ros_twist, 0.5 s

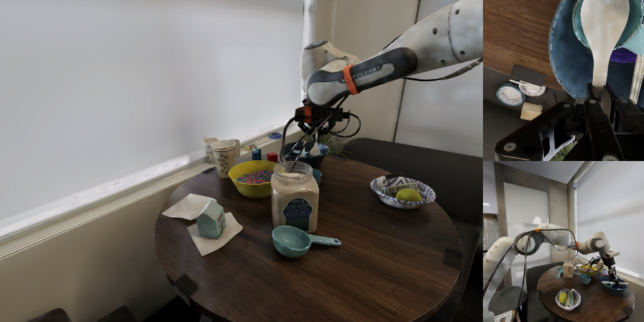R 737 -174 94, 12 -32 -94, 90 44 -3, 10. Camera 293 622 393, 68 -62 -38, -70 -71 -8

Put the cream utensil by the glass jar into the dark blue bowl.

twist: {linear: {x: 0.001, y: 0.001, z: -0.025}, angular: {x: -0.02, y: -0.01, z: 0.01}}
gripper: {position: 0.000}
